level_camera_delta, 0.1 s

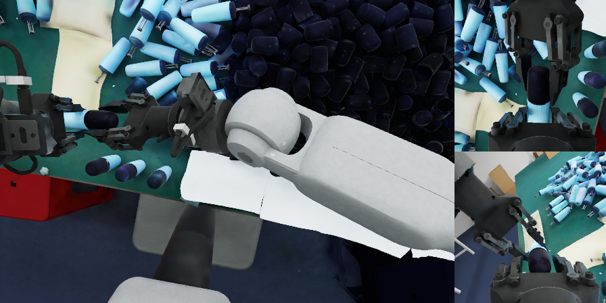R -226 500 -4, -91 41 1, 27 56 79, 52. L -258 517 -3, 1 100 8, 2 8 -100, 34. Camera 721, 1 99 -12, 100 -1 0

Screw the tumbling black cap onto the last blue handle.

R500500501500500500502 L498500499500500501466
